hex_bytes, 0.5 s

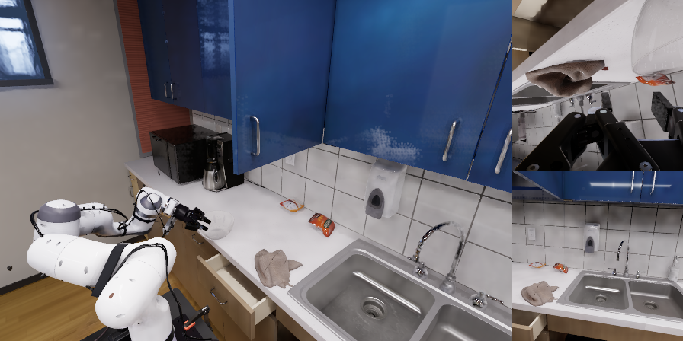R -235 732 1096, 88 47 -6, 13 -13 98, 44. Camera 1048, 0 38 93, 100 0 0

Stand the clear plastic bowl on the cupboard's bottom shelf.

94680A92C8068077FE8EB
